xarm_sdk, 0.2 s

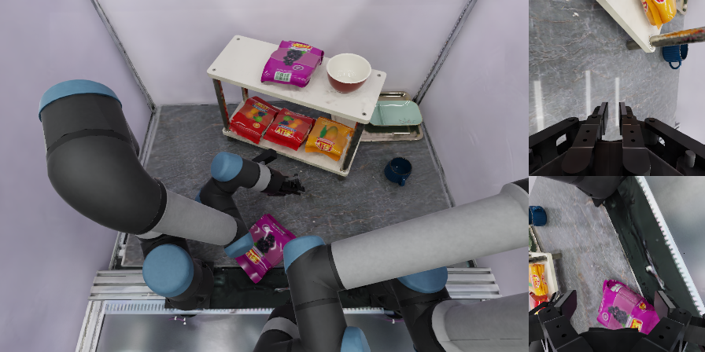R -61 -12 203, 56 -25 -79, -69 40 -61, 85. L 260 -35 127, 11 -70 -71, 1 -71 70, 14. Camera -160 32 947, 50 4 -86, 0 -100 -5
right.set_servo_cartesian([-60.8, -12.2, 203.5, -142.6, 3.1, -118.1])
right.set_gripper_position(849)
left.set_servo_cartesian([260.2, -35.2, 126.8, 135.3, -4.0, 4.7])
left.set_gripper_position(140)

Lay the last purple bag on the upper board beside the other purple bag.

right.set_servo_cartesian([-34.7, 34.9, 176.4, -137.0, 3.4, -119.2])
right.set_gripper_position(850)
left.set_servo_cartesian([232.1, -13.0, 119.1, 138.3, -3.6, -17.6])
left.set_gripper_position(4)
